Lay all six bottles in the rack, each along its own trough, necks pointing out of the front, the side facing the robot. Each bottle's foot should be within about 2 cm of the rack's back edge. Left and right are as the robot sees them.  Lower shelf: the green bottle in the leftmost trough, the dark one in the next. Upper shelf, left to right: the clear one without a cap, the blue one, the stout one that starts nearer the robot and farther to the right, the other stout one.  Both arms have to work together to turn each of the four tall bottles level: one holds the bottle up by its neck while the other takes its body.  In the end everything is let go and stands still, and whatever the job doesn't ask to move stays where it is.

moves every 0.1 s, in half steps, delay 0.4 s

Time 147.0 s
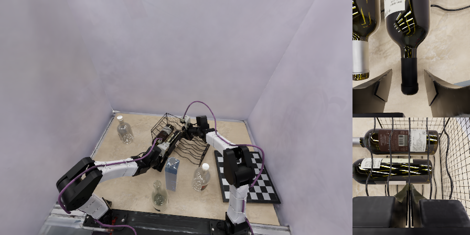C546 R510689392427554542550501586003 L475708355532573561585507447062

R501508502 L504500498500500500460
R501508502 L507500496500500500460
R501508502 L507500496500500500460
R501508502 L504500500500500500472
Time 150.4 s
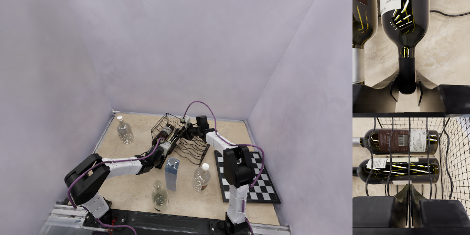C546 R510689392427554542550501586003 L478710357531573562585507448028

R501508502 L508494507
R500508500 L510494511
R501508502 L512494514
R501508502 L512494516
R501508502 L511494517
R501508502 L511494517
R500508500 L511496517
R501508502 L511496517
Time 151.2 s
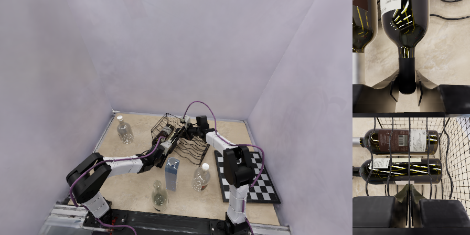C546 R510689392427554542550501586003 L479710359531573561585507448028

R501508502 L510498515
R501508502 L509498513
R500508500 L504498509
R500508500 L503498505
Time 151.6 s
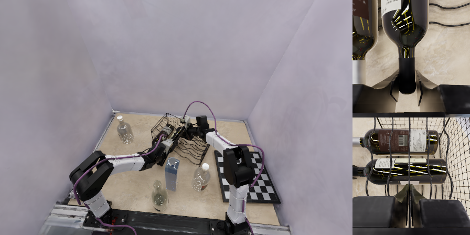C546 R510689392427554542550501586003 L481709362531573561585507448028

R501508502
R501508502
R501508502
R501508502
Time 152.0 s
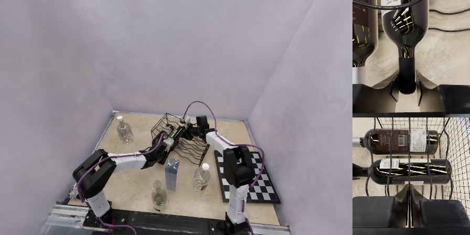C546 R510689392427554542550501586003 L482709364532573561585507448028

R501508502 L500496500500500500529
R500508500 L500498500500500500529
R501508502 L500498500500500500527
R501508502 L496500500
R500508500 L493500499
R501508502 L494500501
R501508502 L496500500
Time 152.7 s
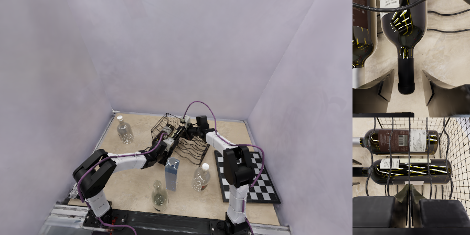C546 R510689392427554542550501586003 L483709364533572561585506447055

R500508500 L495500498
R500508500 L496500500
R501508502 L496488495501500502516
R501508502 L494478492501500502516
R500508500 L490458485503500501512
R501508502 L489438483
R501508502 L489420483505498497500
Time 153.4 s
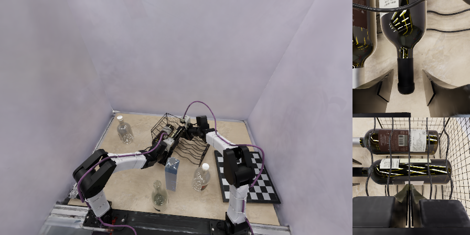C546 R510689392427554542550501586003 L483709364533573560585506447058

R501508502 L489416481505498497500
R500508500 L473428486
R500508500 L455440491
R500508500 L432456502
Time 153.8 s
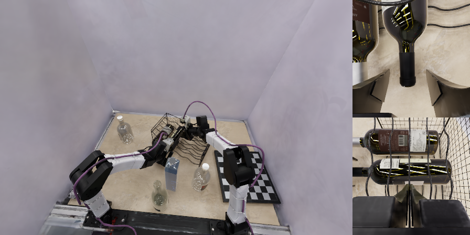C546 R510689392427554542550501586003 L481706362532574559585506447072

R500508500 L417466512500498500500
R501508502 L412486516
R501508502 L414504511
R501508502 L426532503496506502500
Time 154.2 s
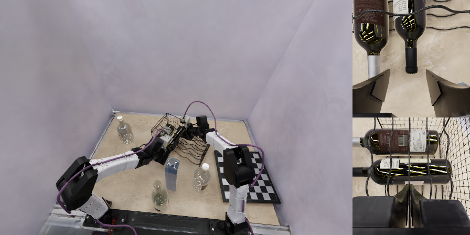C546 R510689392427554542550501586003 L478695360532572561585507448072

R500508500 L437546499495508503500
R501508502 L470550502498508501500
R500508500 L495548507501510497500
R501508502 L513552509503508496500
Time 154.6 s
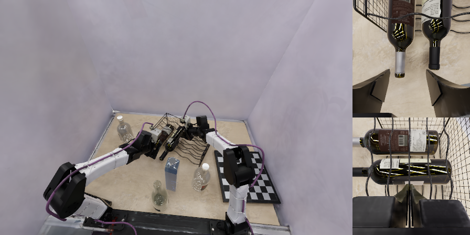C546 R510689392427554542550501586003 L464690366529571564588507452072

R501508502 L515560508499508498500
R501508502 L511552504
R501508502 L511542504
R500508500 L508534503
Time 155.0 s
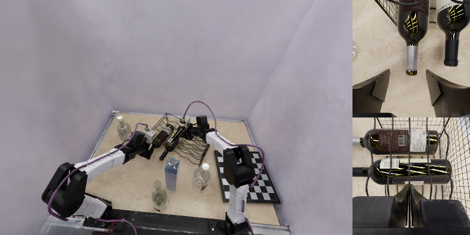C546 R510689392427554542550501586003 L457695367528572563587508452072

R501508502 L507536501
R501508502 L505536496
R501508502 L504536494
R500508500 L504536494
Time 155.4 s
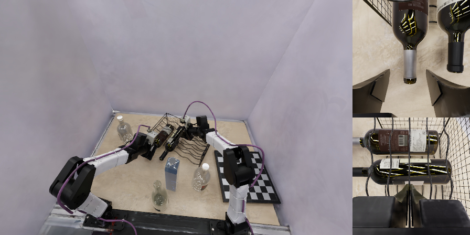C546 R510689392427554542550501586003 L458701369529573562586508450072

R500508500 L504536494
R501508502 L503536492
R501508502 L502534490
R501508502 L502528490
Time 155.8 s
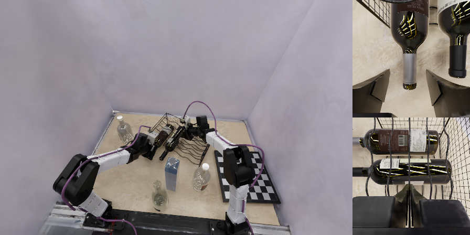C546 R510689392427554542550501586003 L459703371530572563586508450072

R500508500 L501524488
R501508502 L500522487
R501508502 L499522485
R501508502 L499522485
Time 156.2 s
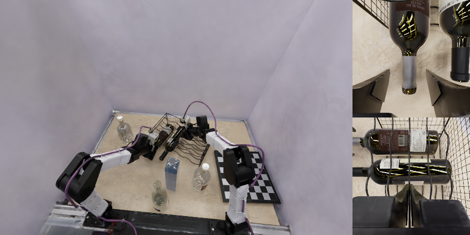C546 R510689392427554542550501586003 L460705372530572563586508450072

R500508500 L498520487
R501508502 L501512493
R501508502 L502504499
R500508500
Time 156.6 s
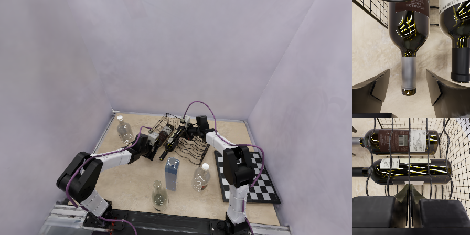C546 R510689392427554542550501586003 L460706372530572563586508449072

R500508500
R501508502
R501508502
R500508500
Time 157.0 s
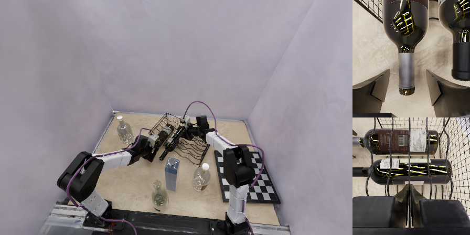C546 R510689392427554542550501586003 L460708370531572562585507448072

R501508502 L499500498500498500460
R501508502 L499500498500498500460
R501508502 L499500498500498500460
R501508502 L500500500500498500466
R500508500 L500500500500498500470
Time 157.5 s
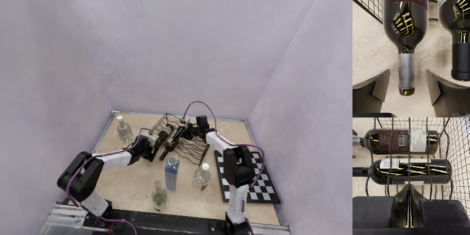C546 R510689392427554542550501586003 L460708370531572562585507448067

R500508500 L500500500500498500474
R500508500 L498500501500498500474
R501508502 L498500501500498500474
R500508500
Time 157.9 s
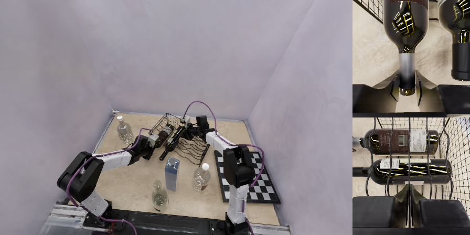C546 R510689392427554542550501586003 L460708370531572562585507448027

R501508502
R500508500
R501508502
R501508502
R500508500
R501508502 L500504500
R501508502 L499508498
R501508502 L499512498
R500508500 L499516498
R501508502 L497516499
R501508502 L497516499
R500508500 L496514497
R501508502 L497514495
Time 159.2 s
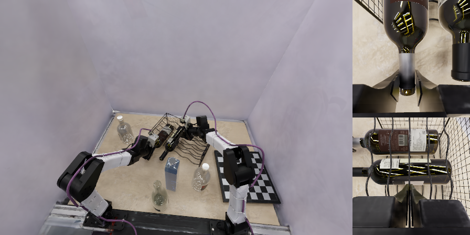C546 R510689392427554542550501586003 L460709370532572562586506449027

R501508502 L497514495
R501508502 L497514495
R501508502 L496512495
R501508502 L495512494
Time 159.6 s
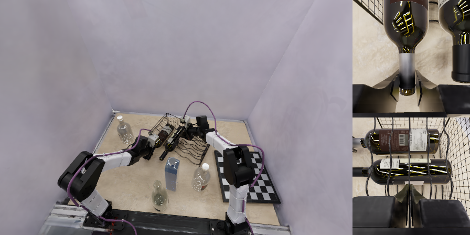C546 R510689392427554542550501586003 L460709371532571563586506449027

R501508502 L494512492
R500508500 L496512491
R501508502 L496510491
R501508502 L496510491
